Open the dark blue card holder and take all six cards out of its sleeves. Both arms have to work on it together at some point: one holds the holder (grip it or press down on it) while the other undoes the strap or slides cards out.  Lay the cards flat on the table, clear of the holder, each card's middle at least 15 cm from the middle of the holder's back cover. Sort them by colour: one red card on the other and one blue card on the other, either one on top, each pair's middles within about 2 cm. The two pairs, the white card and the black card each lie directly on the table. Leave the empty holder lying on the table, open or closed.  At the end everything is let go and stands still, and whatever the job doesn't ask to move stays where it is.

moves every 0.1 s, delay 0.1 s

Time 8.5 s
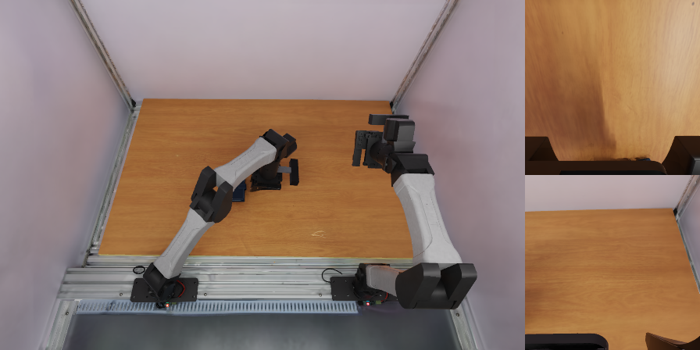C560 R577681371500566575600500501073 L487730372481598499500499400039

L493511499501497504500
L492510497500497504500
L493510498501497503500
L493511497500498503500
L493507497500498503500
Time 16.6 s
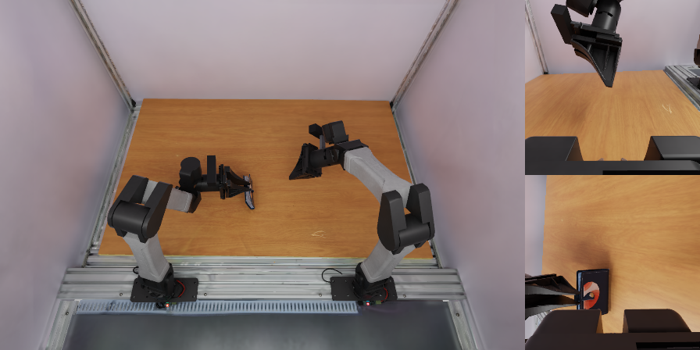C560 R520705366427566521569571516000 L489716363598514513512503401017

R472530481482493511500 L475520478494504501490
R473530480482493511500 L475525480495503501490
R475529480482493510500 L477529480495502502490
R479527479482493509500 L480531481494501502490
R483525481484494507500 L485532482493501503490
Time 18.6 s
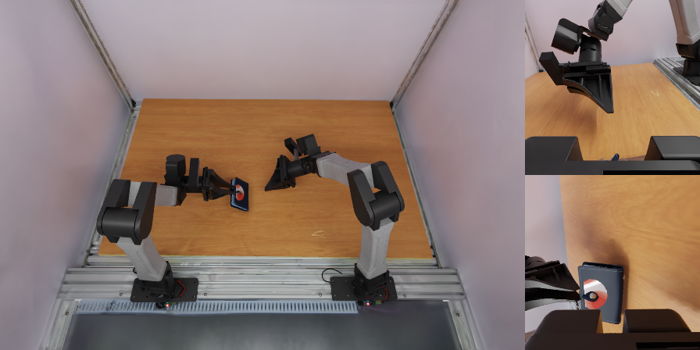C560 R501719362414550499550586506000 L476719362599515507506508401017

R500502496 L498530484487496504490
L498531483486496504490
L498531483486497504490
L498531483486497504490
L498530483487496504490
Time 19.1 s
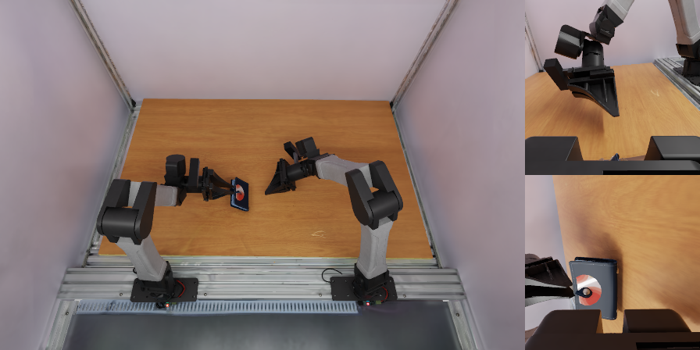C560 R501721360414551496551586503000 L476719362599515507506508401017

L498530484487496504490
L493528488486497503490
L488525493486497502490
L485527496488497503490
L485529497491497505490
L486530497495497506490
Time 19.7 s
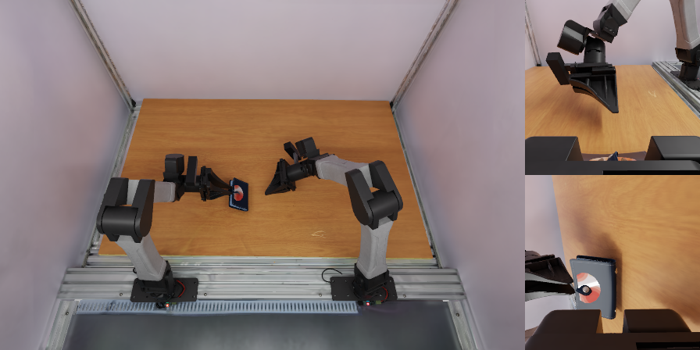C560 R501721360414551496551586503000 L474720361599515505506499400017

L488531499499497507490
L491528499501497507490
L493526499501496507490
L494525499500496508520
L495524498498496508520
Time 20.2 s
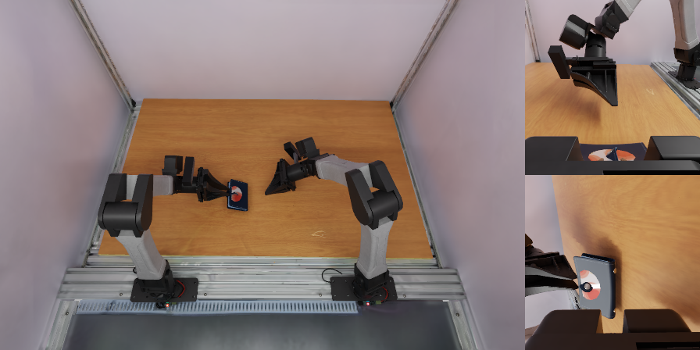C560 R501721360414551496551586503000 L471723361599514505505497400018

L495523497498496507517
L497515494498498504500
L498510493
L499505495
L500501497
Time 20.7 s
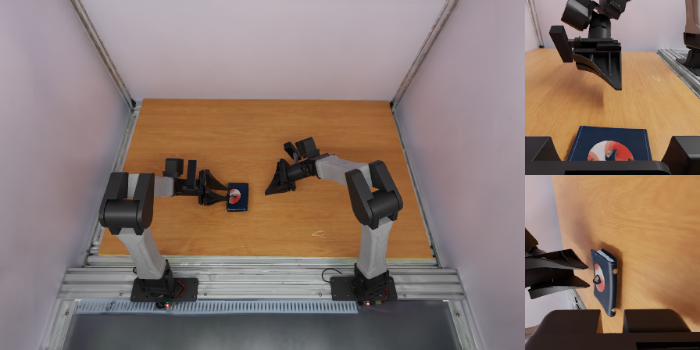C560 R501721360414551496551586503000 L470729362597522508509497400037

L500500498
hold
L498496499499500507500
L496493499499500515500
L494487509506501522500
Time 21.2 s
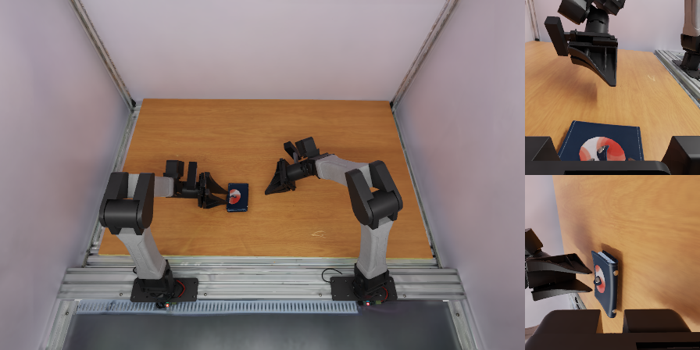C560 R501721361414551496551586503000 L469730358597525506509488401037

L493486515511501526500
L493483520513501527500
L493480521512501527500
L497481520510501528500
L501483519509500527500
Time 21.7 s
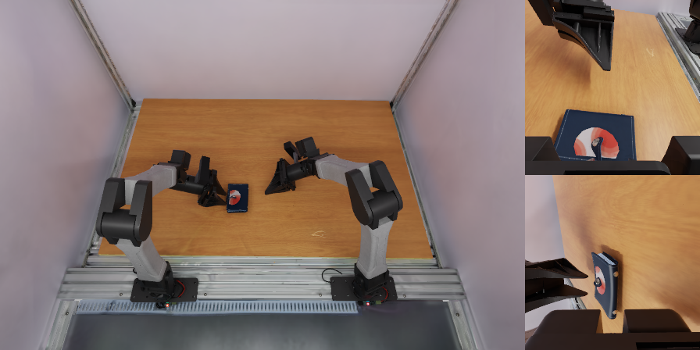C560 R501721361414551496551586503000 L467728356585553501508488401037

L503486517508499526500
L503488515506497523500
L501488515506496519500
L501488515506496518500
L503488514505496518500
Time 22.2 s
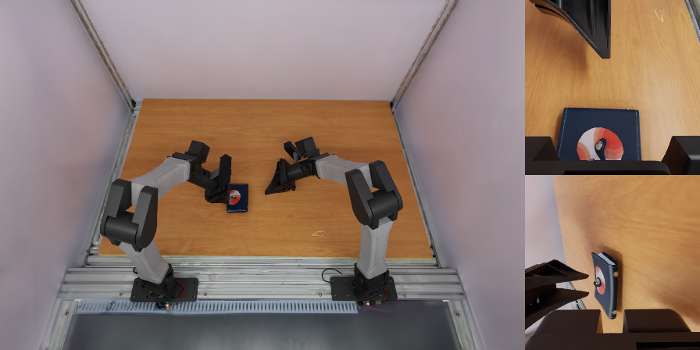C560 R501721361414551496551586503000 L469728358564576499506494400037

L505488514505496517500
L503490514504496511500
L500493513503495506500
L499494511502496503500
L500492510502497501500
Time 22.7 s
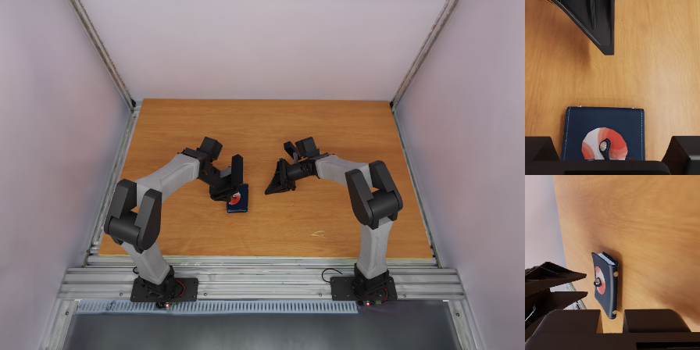C560 R501721361414551496551586503000 L469727359551586501506498400037

L502491509502497500500
L503490509502497499500
L503492508
L502495505
L501497502
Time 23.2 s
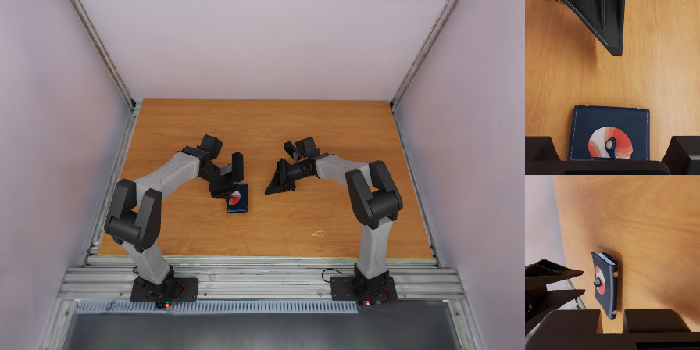C560 R501721361414551496551586503000 L469726361550586503509499400037

hold
hold
R486501502500501500500 L505502501501502500500
R473503504500502500500 L509506502501504500500
R461505504500503499500 L513509502501505500500
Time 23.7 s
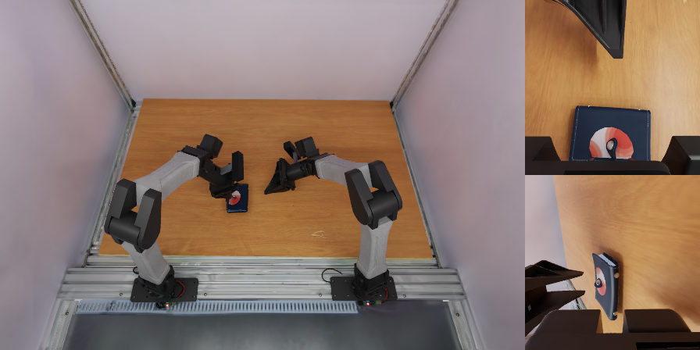C560 R499721361413550497550587504000 L470726361550586504509499400037

R458507503498504498500 L514512501500506500500
R461513505498506498500 L510509500500504500500
R464517507498507498500 L506504501501503500500
R478518505497506497500 L503501501
R489517503497505497500 L502500501
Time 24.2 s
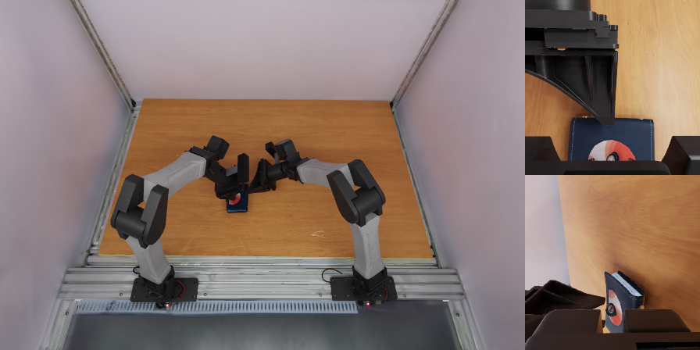C560 R483724362413549499549587504000 L473729361550587501506498400037

R496510504499504498500 L503503501
R498505504 L504505501
R504517499498503495500 L504507500
R509529496497503491500 L502508498
R512537493496504488500 L501508497
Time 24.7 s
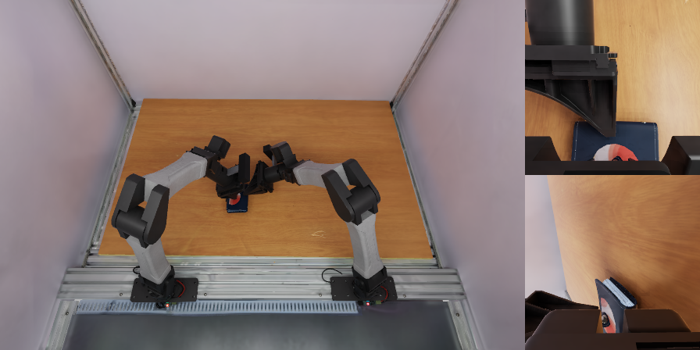C560 R482728363414552500552586500000 L474729362551586503505500400037

R512533493496503489500 L500507496
R514540491495503487500 L500508495
R517546490495504486500 L500508495
R518550489495504485500 L500509494
R520554488494504483500 L499509494
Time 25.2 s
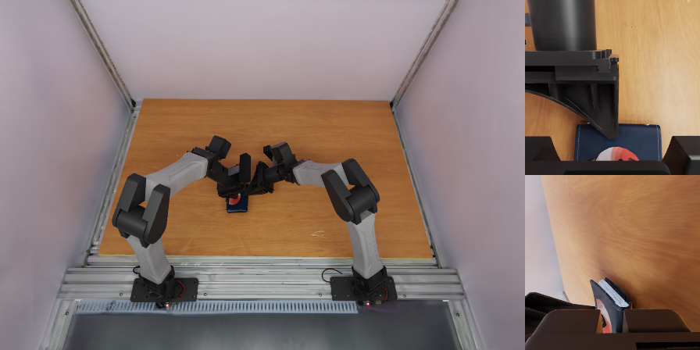C560 R482729363415553500553585499000 L475729363551586503505501400037

R521556487494505482500 L499509494
R521559488494505482500 L499509493
R522561487494505481500 L499509493
R523564486494505480500 L499509493
R525567486493505480500 L498510493497501501500
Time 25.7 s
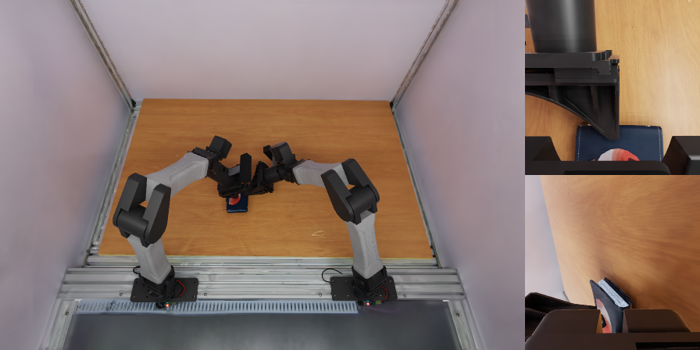C560 R482729363415553500553585498000 L475730363551586504504502400037

R525566486494505480500 L498509493497501501500
R524566486494505480500 L498508493
R524566486494505480500 L498506494
R525566486494505480500 L498505494
R524566486494505480500 L498504495
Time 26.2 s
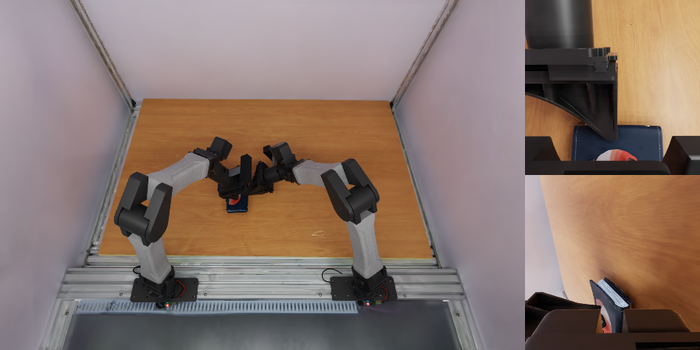C560 R482729363415553499553585498000 L475731363551586502504500400037

R524566486494505480500 L499503496
R524566486494505480500 L499503496
R525566486494505480500 L499503496
R524566486494505480500 L499503496
R524566486494505480500 L499503496
R525566486494505480500 L499503496
R524566486494505480500 L499503496
R524566486494505480500 L499503496
R500500500500500500500 L500500500500500500500
hold
R501504499
R502504499
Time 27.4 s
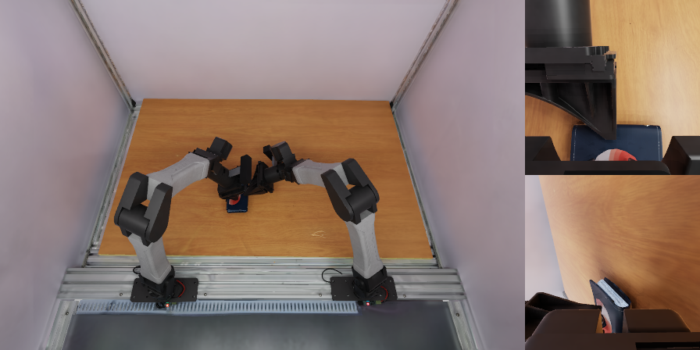C560 R482729363415553499553585498000 L475731363551586502504500400037

R501507499
R501510499 L500500499
R502511499
R502514499 L500500498
R502517499 L500499498
R502517499 L500499498
R503517499499501497500 L500499498
R503517499499502497500 L500499498
R503517499499502496500 L500499498
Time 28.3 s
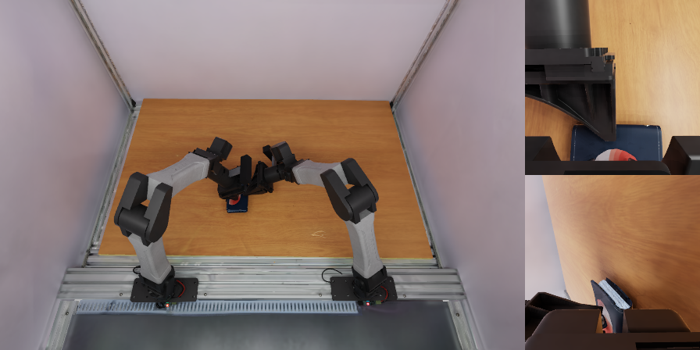C560 R482729363414552498552586499000 L475731363551586502504500400037

R503517498499502496500 L500499498
R504517498499502496500 L500499498
R504517498499502496500 L500499498
R504516498499501496500 L500499498
R504516498499501496500 L500499498
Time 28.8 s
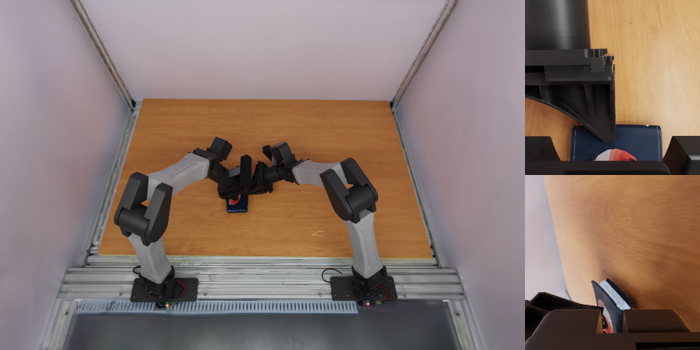C560 R482729363414551498551586499000 L475731363551586502504500400037

R504517498499502496500 L500499498
R504519498499502496500 L500499498
R504520498499502496500 L500499498
R504522497498502495500 L500499498
R505522497498502495500 L500499498
R505521497499502495500 L500499498
R505521497499502494500 L500499498
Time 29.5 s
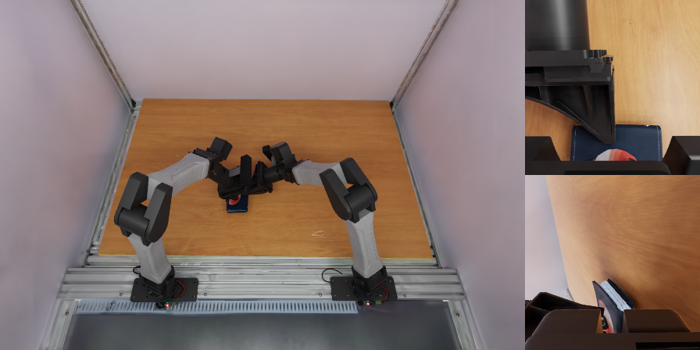C560 R481729363413550498550587499000 L475731363551586502504500400037

R505521497499502494500 L500499498
R505521497499502494500 L500499498
R505521498499502494500 L500499498
R505521498499502494500 L500499498
R505521498499502494500 L500499498
R505522497499502494500 L500499498
R505524497499502494500 L500499498
R505525498499502494500 L500499498
R505526497499502494500 L500499498
R505526497499502494500 L500499498
R505526497499503493500 L500499498
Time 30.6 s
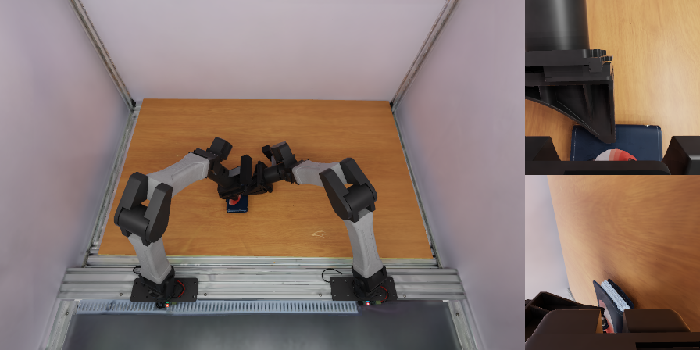C560 R481729363413549497549587499000 L475731363551586502504500400037

R505526497499503493500 L500499498
R505526497499503493500 L500499498
R505526497499503493500 L500499498
R505526497499503492500 L500499498
R505526497499503492500 L500499498
R505526498499503492500 L500499498
R505526498499503493500 L500499498500500500464
R505526498499503493500 L500499498500500500464
R505526497499503492500 L500499499500500500479
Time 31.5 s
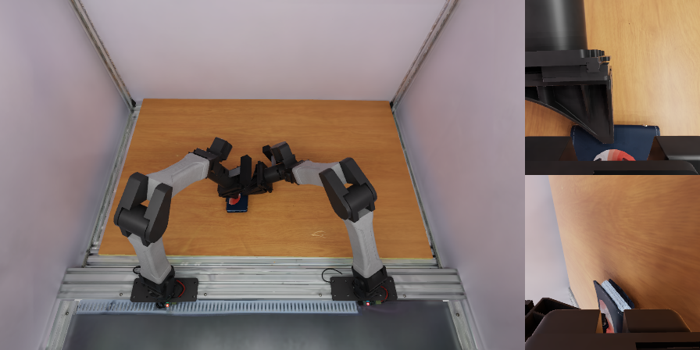C560 R481729363412548497548588499000 L475731362551586502504500400017

R505526497499503492500 L500499503501500500490
R505526497499503492500 L500499503501500500490
R506526497499503492500 L500499503501499500490
R505526497499503492500 L500499503
R506526497499503492500 L500499502
R506526497499503492500 L500499502
R505526497499503492500 L500499502
R505526497499503492500 L500500502
R506526497499503492500 L500500502
R506526497499503492500 L500499502
R505526497499503492500 L500499502
R505526497499503492500 L499498502
R506526497499503492500 L499496501
R506526497499503492500 L498494501
R505526497499503492500 L498492501500500500490
R506526497499503492500 L497490501
R506526497499503492500 L496487501
R505526497499503492500 L495485501
R506526497499503492500 L495482502
R506526497499503492500 L496482502
R506526498499503492500 L497482504
